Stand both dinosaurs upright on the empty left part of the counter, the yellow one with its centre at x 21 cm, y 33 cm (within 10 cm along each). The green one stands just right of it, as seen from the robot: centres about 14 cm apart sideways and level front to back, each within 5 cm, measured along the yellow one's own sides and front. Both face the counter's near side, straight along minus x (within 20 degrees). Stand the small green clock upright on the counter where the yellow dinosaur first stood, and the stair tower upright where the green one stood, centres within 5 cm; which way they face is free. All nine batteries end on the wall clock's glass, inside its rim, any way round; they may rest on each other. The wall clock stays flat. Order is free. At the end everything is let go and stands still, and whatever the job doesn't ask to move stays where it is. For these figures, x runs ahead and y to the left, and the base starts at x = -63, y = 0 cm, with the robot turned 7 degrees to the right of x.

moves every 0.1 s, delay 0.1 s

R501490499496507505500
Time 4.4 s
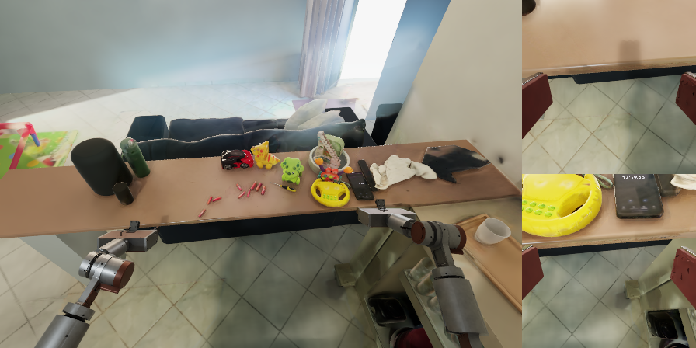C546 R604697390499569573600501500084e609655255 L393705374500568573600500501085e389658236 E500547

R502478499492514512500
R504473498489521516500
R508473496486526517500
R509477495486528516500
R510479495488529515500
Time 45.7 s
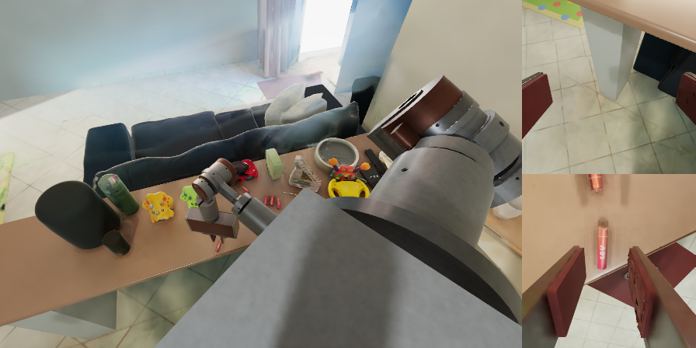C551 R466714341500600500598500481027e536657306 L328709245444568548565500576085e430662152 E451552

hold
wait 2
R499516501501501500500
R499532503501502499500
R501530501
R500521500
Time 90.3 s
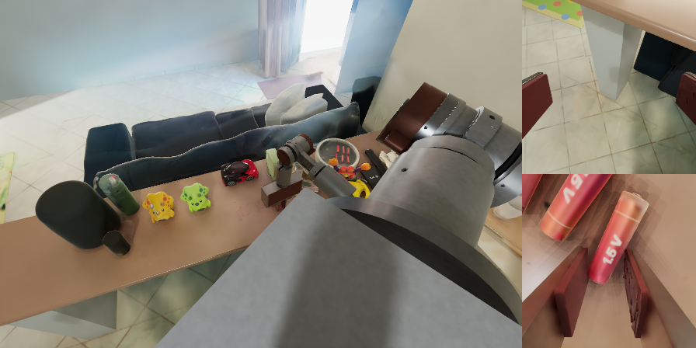C551 R523726382500600500588500547017e586657332 L328709245444568548565500576085e430662152 E451552

R500500500500500500488
R500500500500500500488
R500499500500500500488
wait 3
R504488499
R507475499
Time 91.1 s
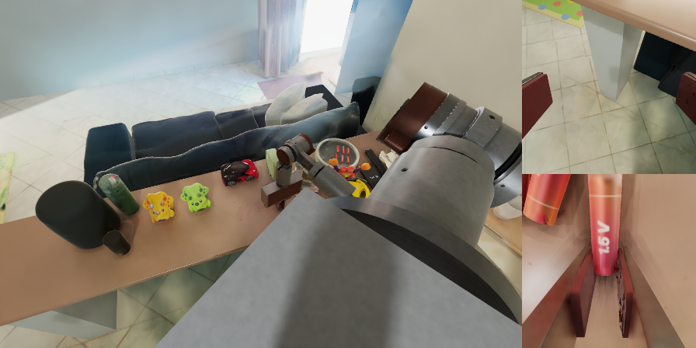C551 R523726382501600500588500547013e586657332 L328709245444568548565500576085e430662152 E451552

R528473497500503500490
R547475494500506500490
R557479496500507500490
R561480499500508500490
R562482505500510499490
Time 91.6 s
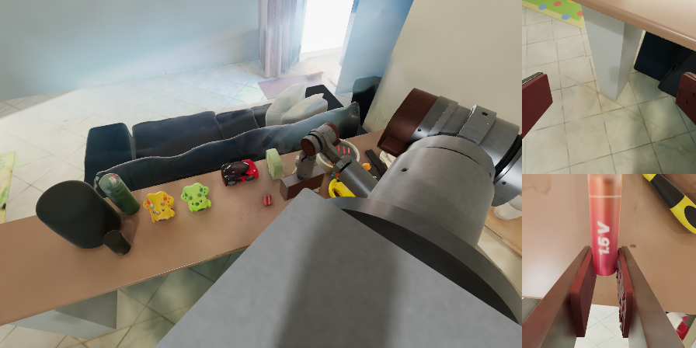C551 R542712381500600500591500541013e602653329 L328709245444568548565500576085e430662152 E451552

R561484509500510499490
R560485516500510500490
R558485523500511500490
R552486533500511500490
R547487540500511500490
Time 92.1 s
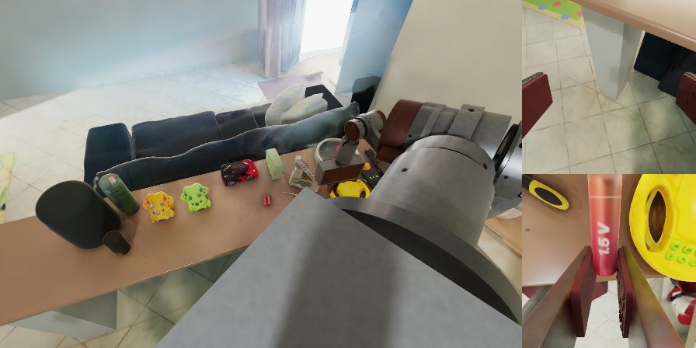C551 R571704388500600500597500523013e621644325 L328709245444568548565500576085e430662152 E451552

R538490548500512500490
R530493554500512500490
R520497559500511500490
R513499561500510500490
R503502564501510500490
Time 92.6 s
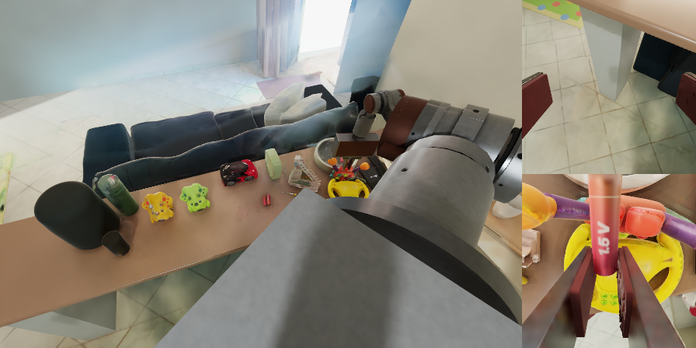C551 R590700417500600499600500500013e620637344 L328709245444568548565500576085e430662152 E451552

R497505564501510500490
R492512561500508500490
R487516560500507500490
R487524546501506501490
R487531533501505501490
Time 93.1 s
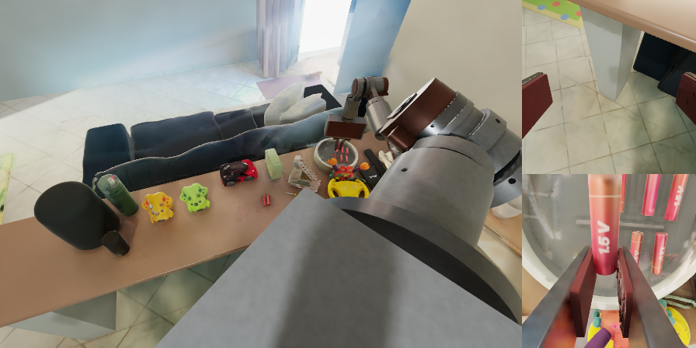C551 R589706446501600499599499485013e603633367 L328709245444568548565500576085e430662152 E451552

R493525516
R496515505
R499508500500500501514
R500502500500500501506
hold
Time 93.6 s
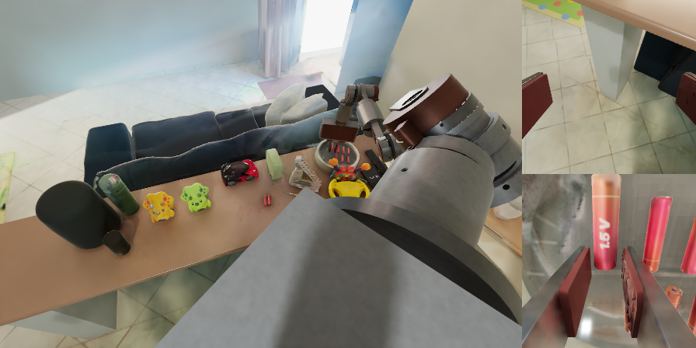C551 R587718455500600500598500481021e594631374 L328709245444568548565500576085e430662152 E451552

hold
hold
hold
R499483499
R497467498
R488456488500501499500
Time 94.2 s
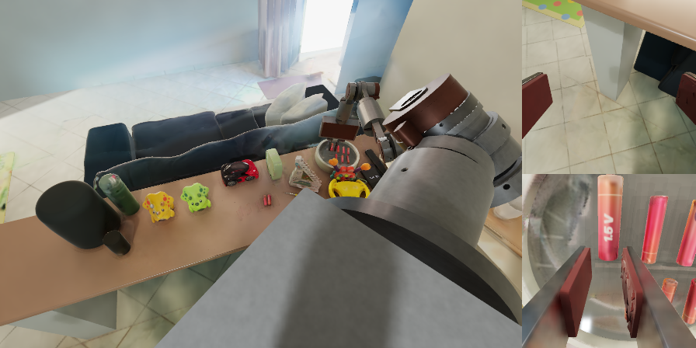C551 R586713454500600500598500482019e595631373 L328709245444568548565500576085e430662152 E451552

R478450479500502499500
R469455473500502500505
R464461468500502500505
R460468465500502500508
R458473463500502500506
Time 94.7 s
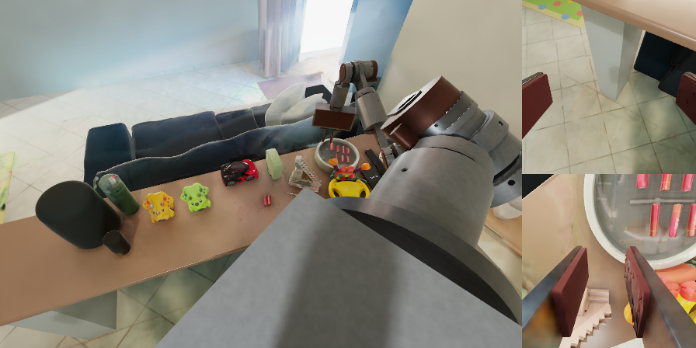C551 R571689442501600500597500477025e596635368 L328709245444568548565500576085e430662152 E451552

R456478461500502500508
R454481459500503500507
R453486460500503500509
R452490459500502500506
R452497458500502500508
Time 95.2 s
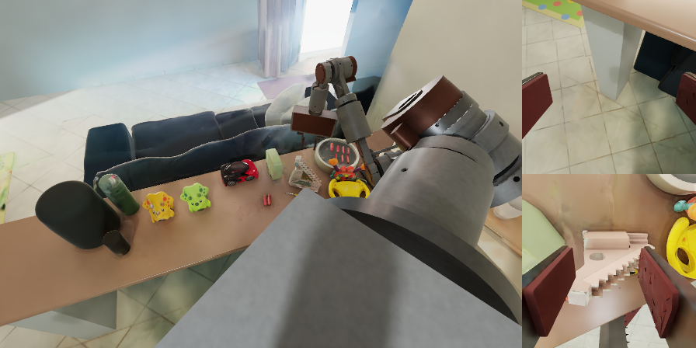C551 R547679420501600500596500472041e585644362 L328709245444568548565500576085e430662152 E451552

R452503459500503500507
R452513459500503501508
R454521460500502501506
R460532465500502500500
R464542468
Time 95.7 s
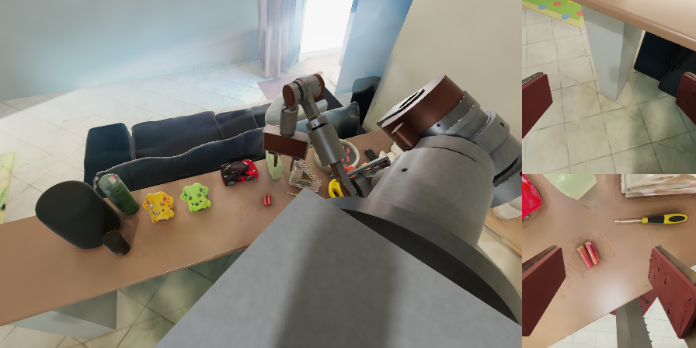C551 R522685399500600501594500467054e570652350 L328709245444568548565500576085e430662152 E451552

R475551476500502500500
R483558483
R491548490499501500500
R497538495
R500519499
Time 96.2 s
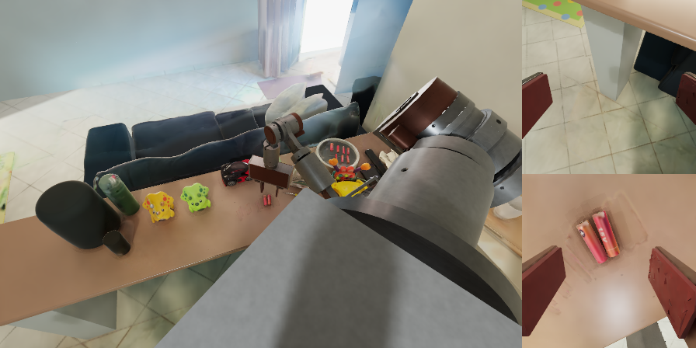C551 R512711390500600500593500464054e567658335 L328709245444568548565500576085e430662152 E451552

R500504499
hold
hold
R497515500500510500489
R494530500500519500489
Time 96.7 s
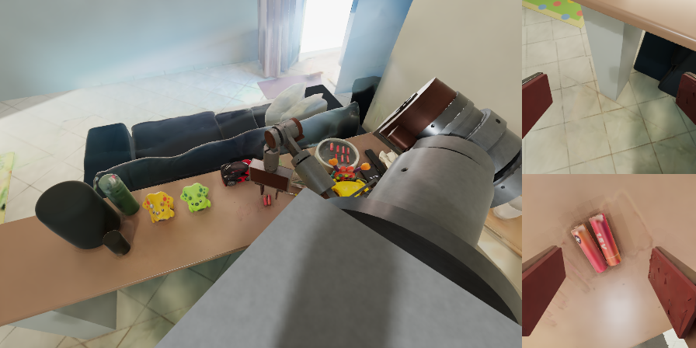C551 R512715390500600500592500461051e567659333 L328709245444568548565500576085e430662152 E451552

R495528499500511500500
R498522499
R500512499500500500460
R500500500
R500500500500500500518
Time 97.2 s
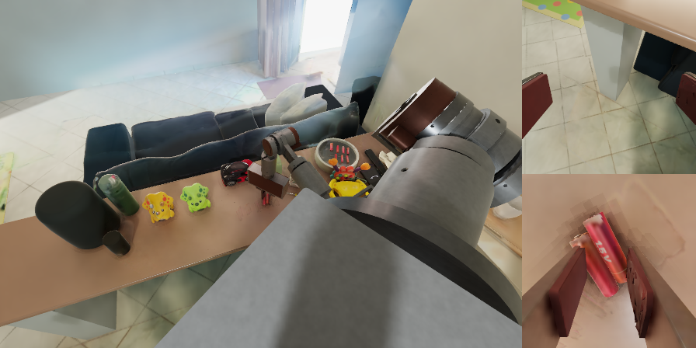C551 R510722390499600501586501450015e564659330 L328709245444568548565500576085e430662152 E451552

R498497502501500501539
R499495501500500500521
hold
hold
hold
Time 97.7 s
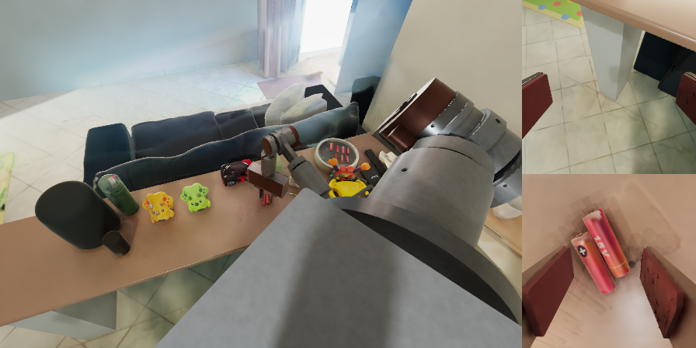C551 R509721390499600501586501450043e564659331 L328709245444568548565500576085e430662152 E451552

hold
R499499500500489500510
R498497501500478500510
R499498502500475499500
R499499502499475499500
R499502501499484500500
R500505501500493500500
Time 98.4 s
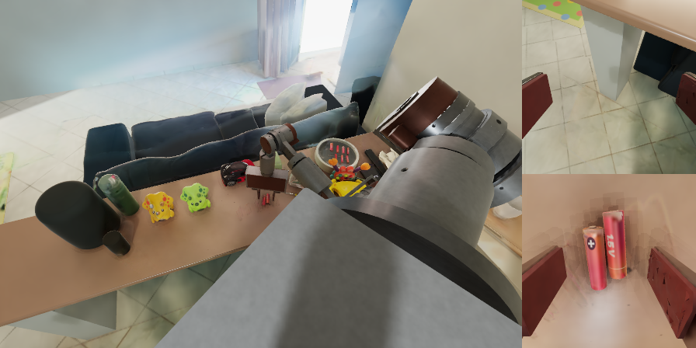C551 R509721391500600500599500485053e567658335 L328709245444568548565500576085e430662152 E451552

R500507500
R500508500
R500508500
R500508500
R500504500500500500460
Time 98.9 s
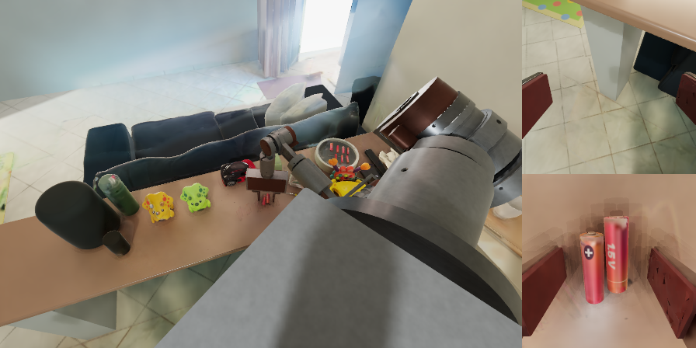C551 R509725391500600500599500490053e568658336 L328709245444568548565500576085e430662152 E451552

R500501500500500500460
R500500500500500500466
R500500500500500500474
R499500500500500500474
R500500500500500500474
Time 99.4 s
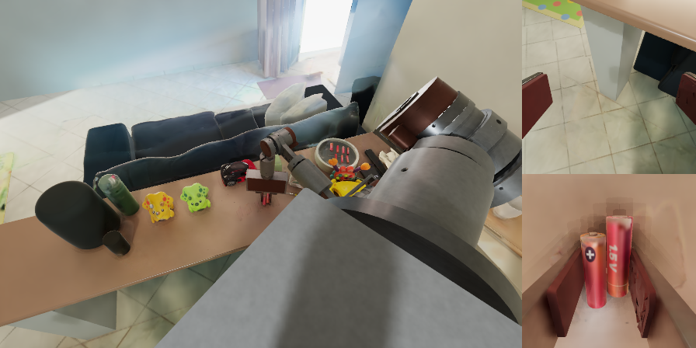C551 R509725391500600500599500490027e568658336 L328709245444568548565500576085e430662152 E451552

R500484500
R500468501
R502454508
R504443515500501500490
R509447528
R514453537500502500490
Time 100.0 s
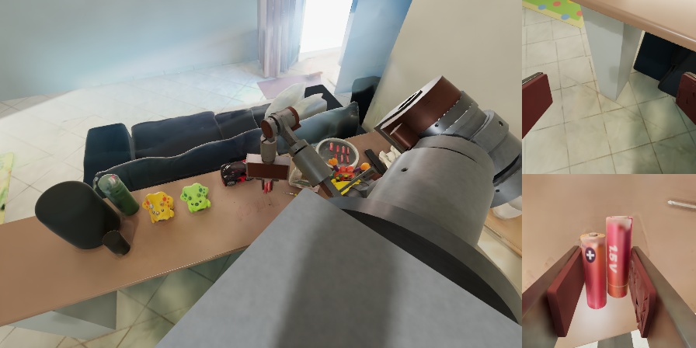C551 R510705395500600500599500490027e566655343 L328709245444568548565500576085e430662152 E451552

R523464545
R528475550
R535486550501502500490
R540494549
R545503545500502500490
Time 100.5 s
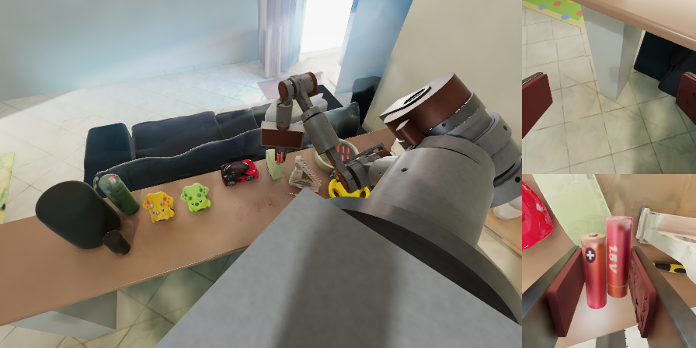C551 R525691419501600500599499487027e570647360 L328709245444568548565500576085e430662152 E451552

R547508541500503500490
R550513534
R552516531500502500490
R555520526
R554523521500502500490
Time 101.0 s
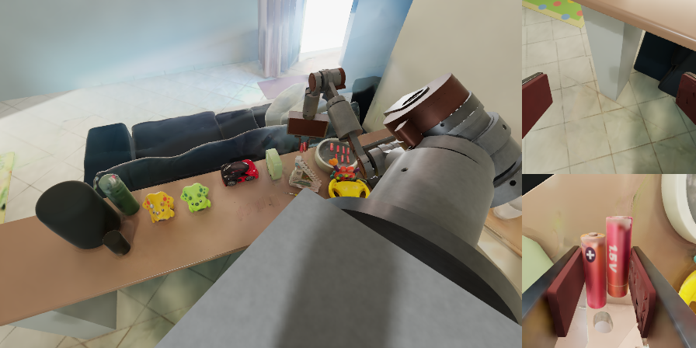C551 R551697439500600500599500484027e583640367 L328709245444568548565500576085e430662152 E451552

R555525515
R555527511500502500490
R548529506
R540529503
R521523500
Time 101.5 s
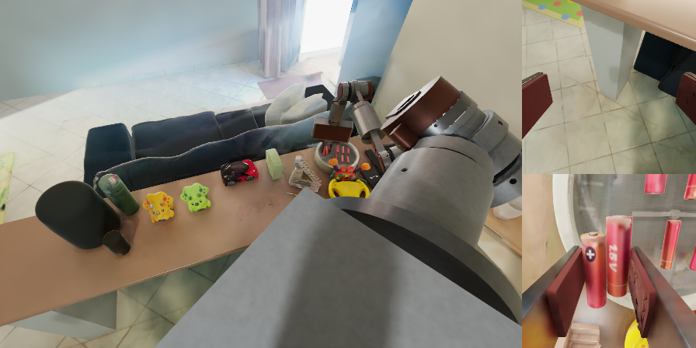C551 R578711446500600500598500482027e596637367 L328709245444568548565500576085e430662152 E451552

R506516500
R500508500500500500514
R499502500500500500506
hold
hold
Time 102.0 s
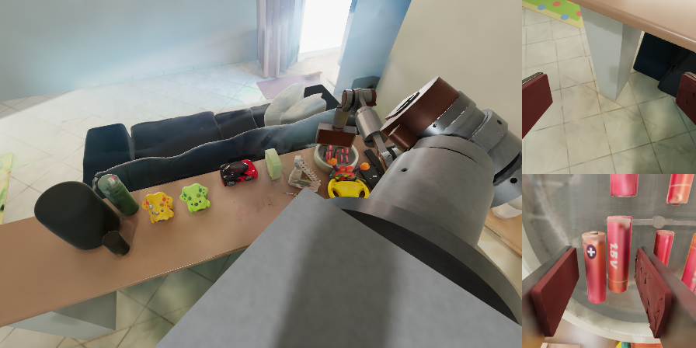C551 R582717446500600500598500481035e597637366 L328709245444568548565500576085e430662152 E451552

hold
hold
R501485500502500500500
R502469500504500499500
R514457500513500497540
R523449500522501496540
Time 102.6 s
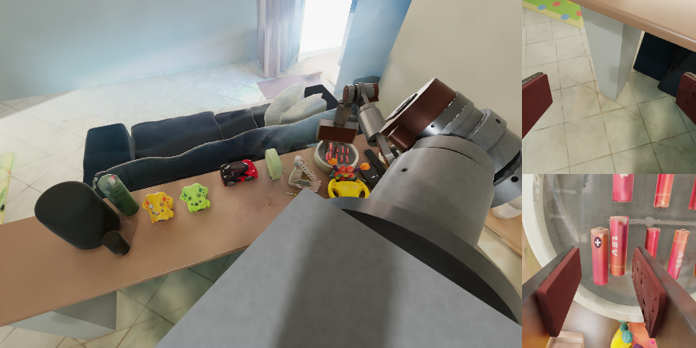C551 R582708447501600507598500482042e601637363 L328709245444568548565500576085e430662152 E451552

R522458497518500496533
R521471496511500497512
R512486498505500499500
R504497499
hold
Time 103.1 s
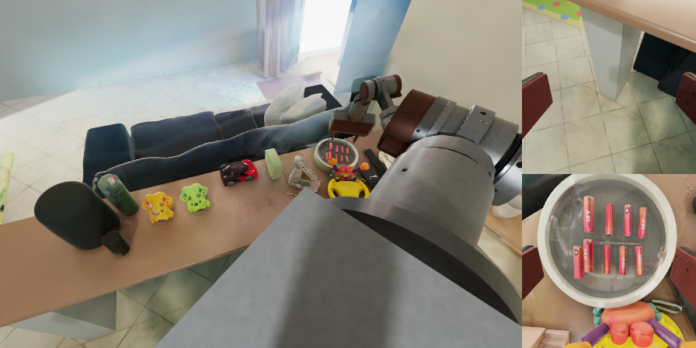C551 R591691446506595529598500481084e616637350 L328709245444568548565500576085e430662152 E451552

hold
hold
hold
hold
hold
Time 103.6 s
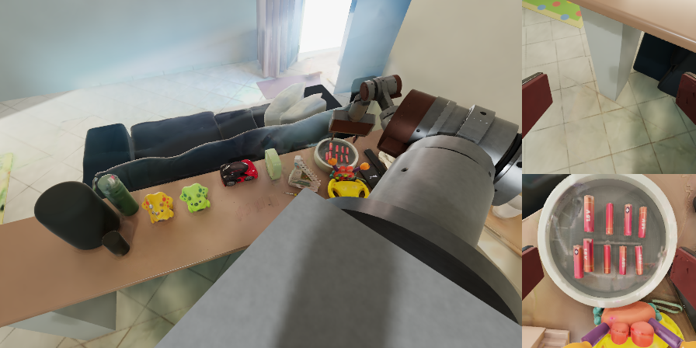C551 R591691446506595529598500481084e616637350 L328709245444568548565500576085e430662152 E451552

hold
hold
hold
hold
hold
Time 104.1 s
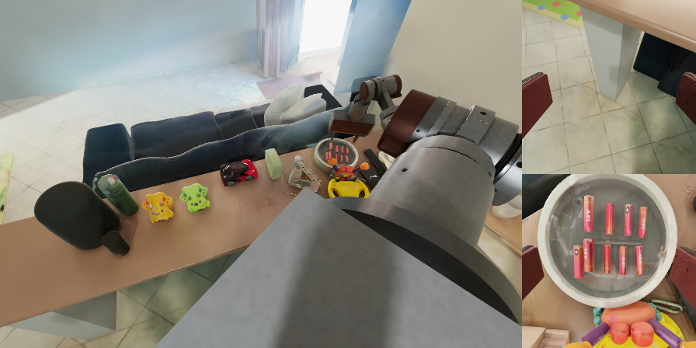C551 R591691446506595529598500481084e616637350 L328709245444568548565500576085e430662152 E451552

hold
hold
